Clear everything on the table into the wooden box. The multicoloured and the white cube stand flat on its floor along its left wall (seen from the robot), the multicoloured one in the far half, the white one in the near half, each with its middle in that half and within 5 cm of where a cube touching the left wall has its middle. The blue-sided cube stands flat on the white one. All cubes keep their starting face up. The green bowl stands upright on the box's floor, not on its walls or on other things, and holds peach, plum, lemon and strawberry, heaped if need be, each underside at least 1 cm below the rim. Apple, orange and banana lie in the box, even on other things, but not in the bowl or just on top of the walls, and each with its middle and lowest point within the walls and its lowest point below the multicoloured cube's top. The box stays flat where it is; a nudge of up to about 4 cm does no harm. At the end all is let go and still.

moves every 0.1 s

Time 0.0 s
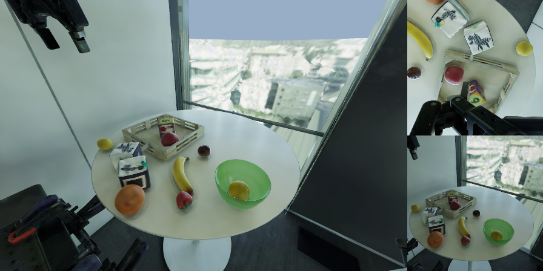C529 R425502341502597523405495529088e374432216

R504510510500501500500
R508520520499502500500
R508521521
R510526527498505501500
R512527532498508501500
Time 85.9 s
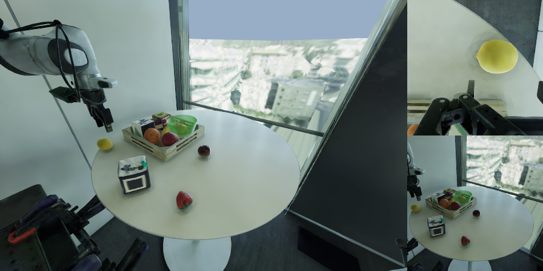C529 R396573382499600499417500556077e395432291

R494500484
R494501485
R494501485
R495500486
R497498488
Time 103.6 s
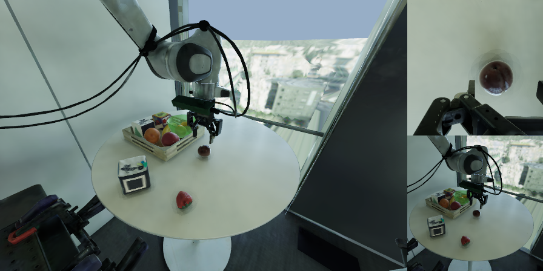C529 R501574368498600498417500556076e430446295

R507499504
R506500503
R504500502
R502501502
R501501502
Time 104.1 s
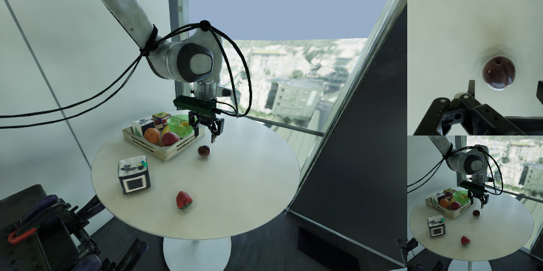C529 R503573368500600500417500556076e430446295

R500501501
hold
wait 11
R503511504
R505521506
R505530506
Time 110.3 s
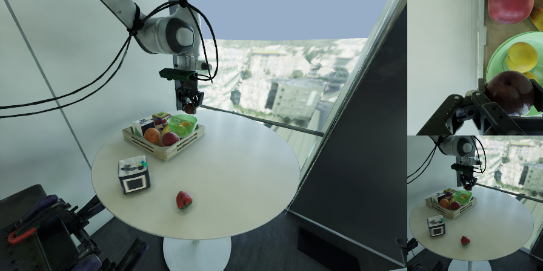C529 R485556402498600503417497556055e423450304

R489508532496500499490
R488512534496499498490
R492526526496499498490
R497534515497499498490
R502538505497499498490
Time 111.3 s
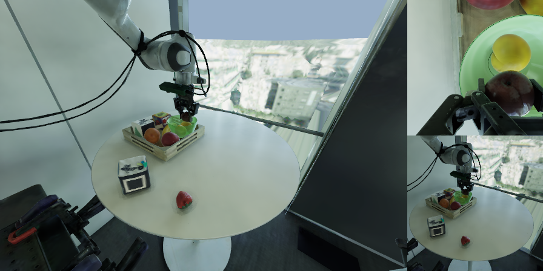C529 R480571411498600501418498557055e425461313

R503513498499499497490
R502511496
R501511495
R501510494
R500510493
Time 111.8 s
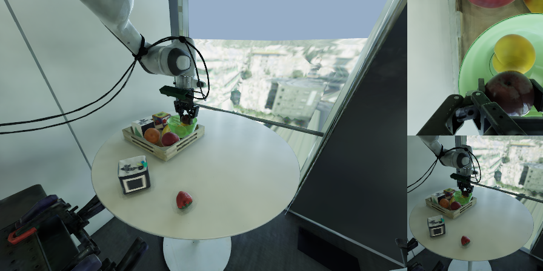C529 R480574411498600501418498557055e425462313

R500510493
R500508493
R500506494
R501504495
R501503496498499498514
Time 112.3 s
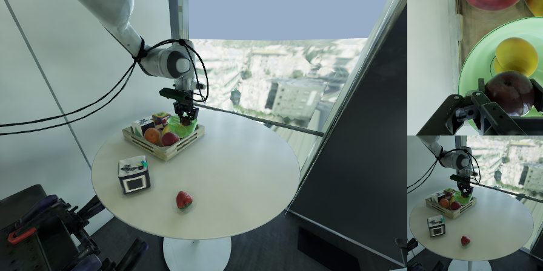C529 R480576410498600501418498557055e425462313

R501502496498499498513
R501502496498499498513
R500502497499500499507
hold
hold
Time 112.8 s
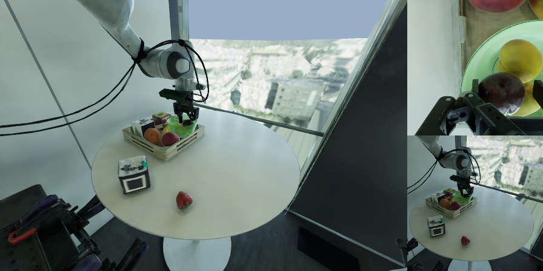C529 R480577409499600500417500556068e425462313

hold
hold
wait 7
R498484497
R496469494
R497455483
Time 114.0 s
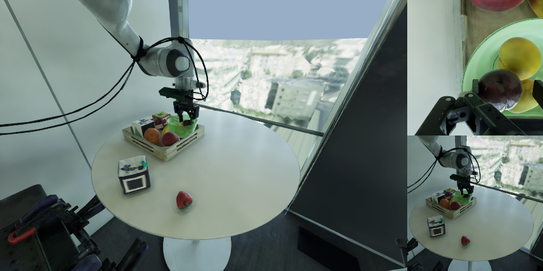C529 R480574409500600501417500557068e424460312

R497445471
R498457457
R499473447
R499488441498498502500
R499497453499497502500
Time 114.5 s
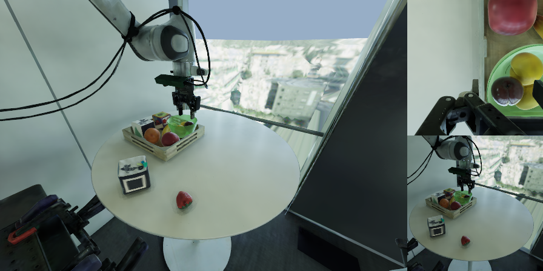C529 R482562396501600499419501558068e421448303

R499501456500497501500
R499501456500497501500
R499501452501497501500
R499499461501497501500
R499498460501497501500
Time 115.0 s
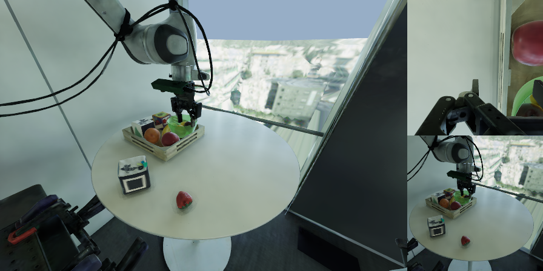C529 R484564381501600498419501558068e420441296

R499499458501497501500
R500500454501497501500
R500499463501497501500
R500499462502497501500
R500500460502497501500
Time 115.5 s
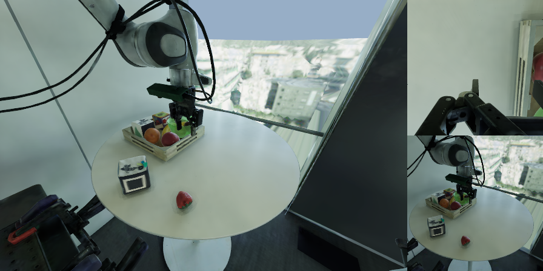C529 R485565366500600498419502558068e418436289

R500501455502497501500
R499500464502497501500
R499500463502497501500
R499500462502497501500
R501502457502497501500
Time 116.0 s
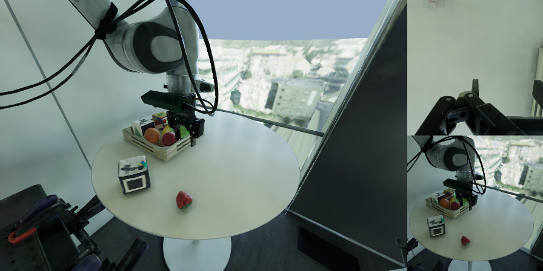C529 R486567351500600498418502558068e417433283

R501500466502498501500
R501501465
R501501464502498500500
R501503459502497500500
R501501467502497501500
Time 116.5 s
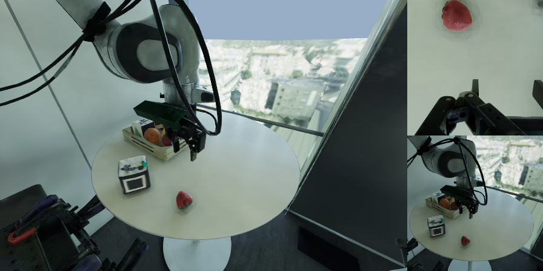C529 R487570336500600498418502558068e416430277

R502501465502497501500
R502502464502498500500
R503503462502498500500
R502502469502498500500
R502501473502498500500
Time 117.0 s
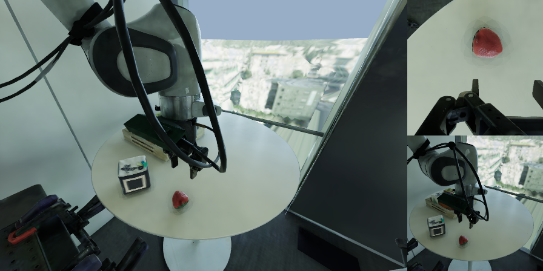C529 R488573322500600497418501558068e416429273

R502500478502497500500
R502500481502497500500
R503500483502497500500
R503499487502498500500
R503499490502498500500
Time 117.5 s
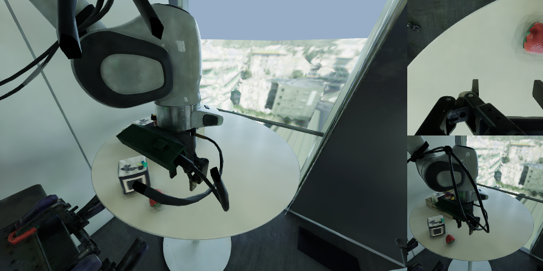C529 R488575315500600497418502557068e416428271

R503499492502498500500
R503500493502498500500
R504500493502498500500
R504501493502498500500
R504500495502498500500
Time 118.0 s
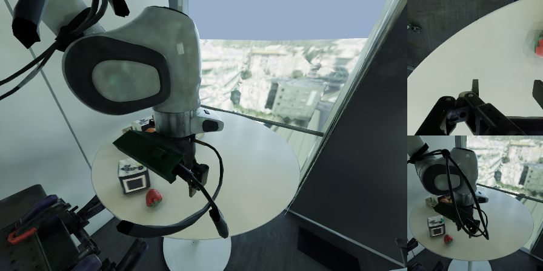C529 R488576311500600498418502557068e416428271

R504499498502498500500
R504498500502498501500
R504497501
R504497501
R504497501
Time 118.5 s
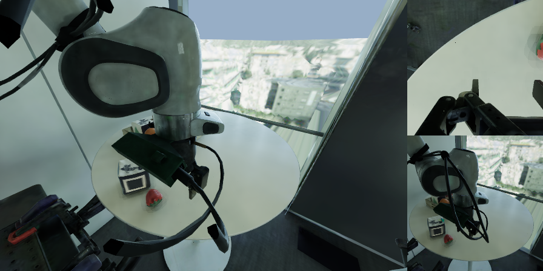C529 R488577311500600498418501557068e416428270

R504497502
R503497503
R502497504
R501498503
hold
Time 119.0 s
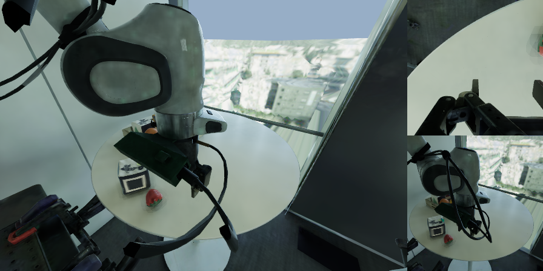C529 R490576311500600500417500556068e417428270

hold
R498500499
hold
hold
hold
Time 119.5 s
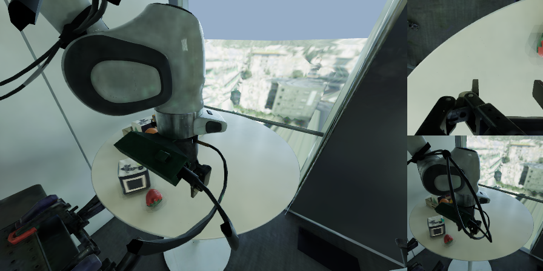C529 R489576311499600500417500556068e417428270

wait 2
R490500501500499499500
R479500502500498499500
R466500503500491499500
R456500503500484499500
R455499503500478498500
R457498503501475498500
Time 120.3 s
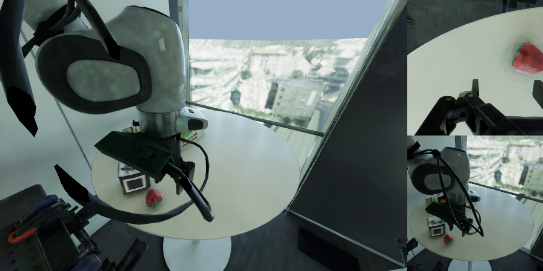C529 R478576313497600499410498543068e412426268

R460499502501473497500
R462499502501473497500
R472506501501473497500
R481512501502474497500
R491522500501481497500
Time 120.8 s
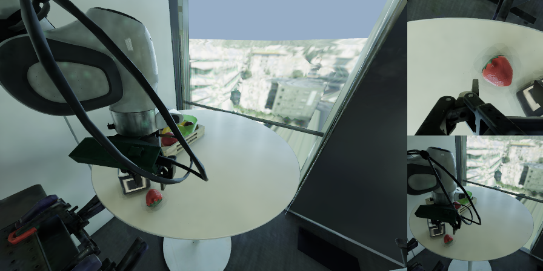C529 R467578313498600499401498513068e408425266

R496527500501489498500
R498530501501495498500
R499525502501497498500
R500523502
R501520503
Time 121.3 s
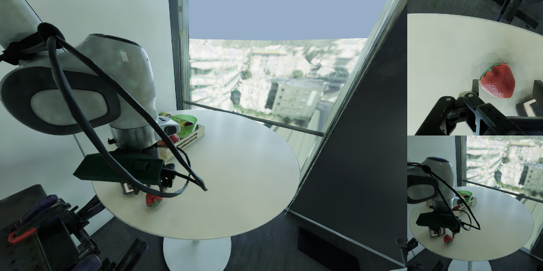C529 R466584313499600499400499506068e412427270

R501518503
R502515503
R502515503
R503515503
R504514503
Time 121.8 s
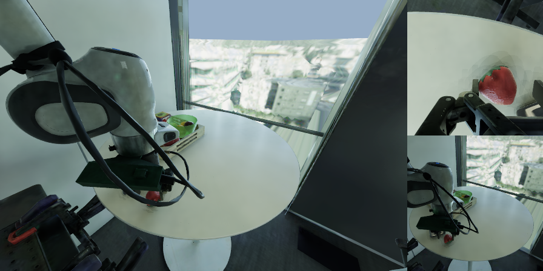C529 R465588313499600499400499506068e415428273

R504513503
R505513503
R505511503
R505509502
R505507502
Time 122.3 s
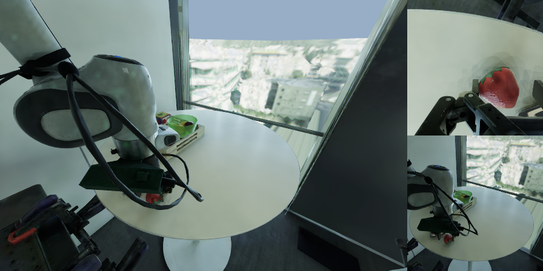C529 R465590313499600499400499506068e417430275

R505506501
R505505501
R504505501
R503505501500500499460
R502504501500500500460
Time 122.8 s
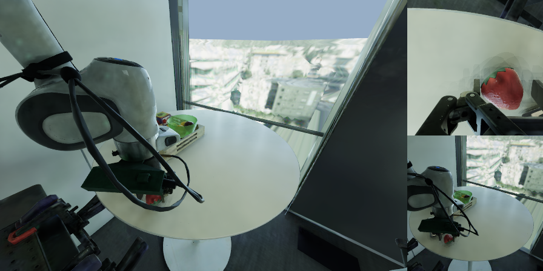C529 R466591313500600500400500506065e417430276

R501502501500500500460
R501501501500500500460
R500500500500500500460
R500500500500500500460
R500500500500500500460
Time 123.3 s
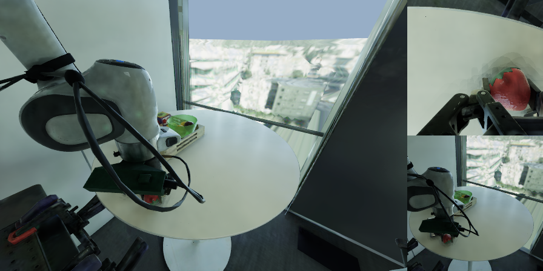C529 R466592314500600500400500506045e417430276

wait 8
R500487500
R501474500
R500450500
R498429499
R496420513499496500490
R492419528500493500490
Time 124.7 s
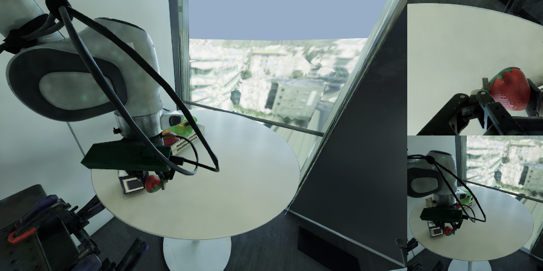C529 R469576317500600500400500502045e409426267

R490436539500490500490
R489455543499490500490
R491471542498489500490
R493483531497492500490
R496488532497491500490
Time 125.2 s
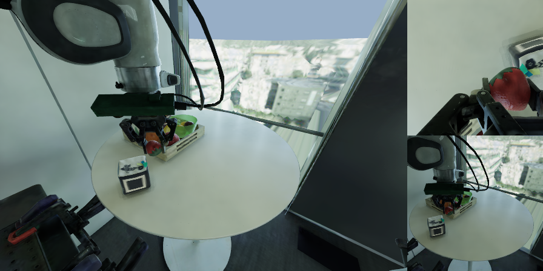C529 R466561333501600503401501490045e402423263

R498491535497489501490
R499491541497487501490
R499493534497489501490
R499495537497488501490
R499496539497487501490
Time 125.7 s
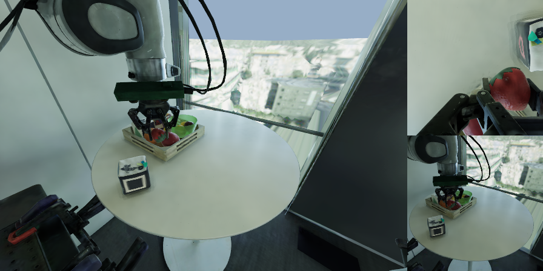C529 R466558346501600502403501476045e404425268

R499495544497486501490
R499496536497489501490
R499497538497488501490
R500498540497487501490
R500498545497485501490
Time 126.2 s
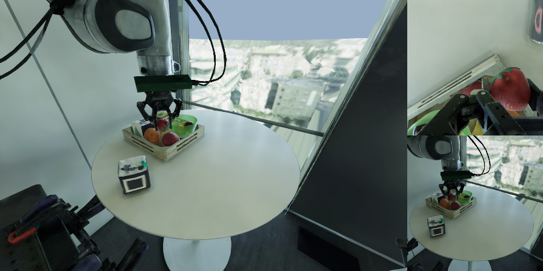C529 R466557361500600502408501460045e408428276

R500498537497488500490
R500499539497488500490
R501500541497487500490
R502500545497485500490
R502500537497488500490
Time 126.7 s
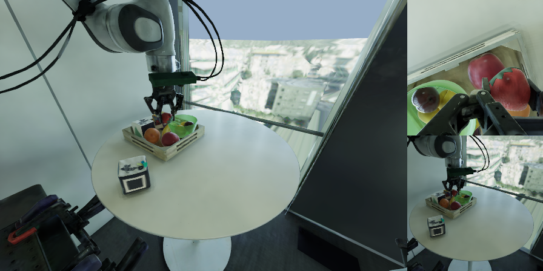C529 R466556377499600503416501446045e412432285

R502502538496488499490
R503503540496487499490
R503503545496486499490
R503503537497489499490
R504505539497489498490
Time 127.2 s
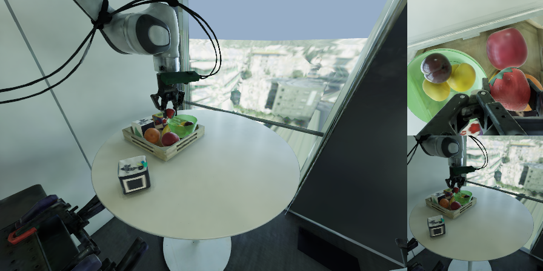C529 R465557390498600503424501435045e416438293

R504507540496488498490
R503507545496487498490
R503506538496489498490
R503510540497490498490
R504513541497490498490
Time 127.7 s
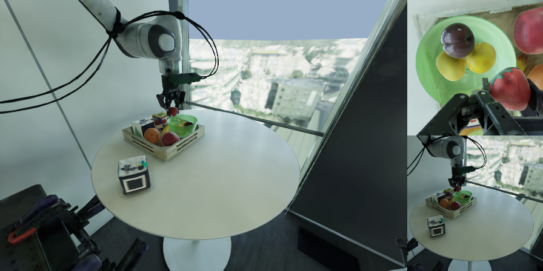C529 R465560404498600503433501426045e420446302

R504516544497489498490
R504514537496491498490
R503520533496492497490
R503524528497493497490
R503525525497493497490
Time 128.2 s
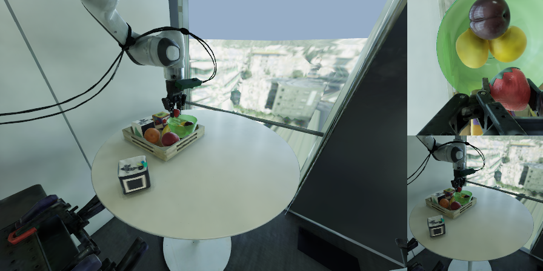C529 R466568417498600502442500419045e423459312

R502518518497495497490
R502516510497496497490
R501514505497497497490
R500512501497498497490
R500509501497498497490
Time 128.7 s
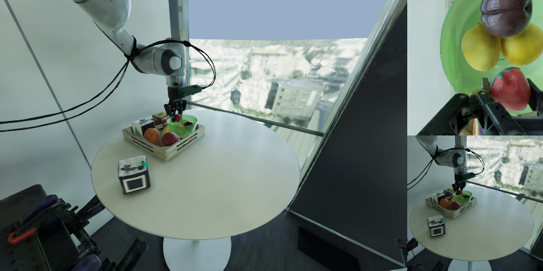C529 R466576419497600501444499417045e425465315

R499508500498499497490
R499507500498499496490
R499506500499499496490
R499505499499499496490
R498506498499499496490
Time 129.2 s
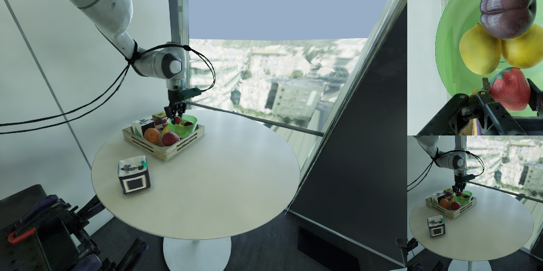C529 R466579419497600501444499417045e425466316

R498506496498499496490
R498504496498499496490
R499502497498499496490
R499500498498499496514
R499499498499499496513
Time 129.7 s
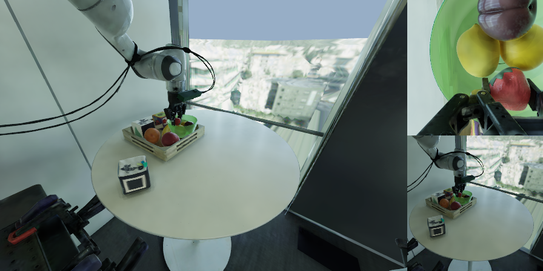C529 R466580419497600501445499417048e425467316

R499499499499499496513
R499499498498499496507
R498499498498499497500
R499498498
R500498497
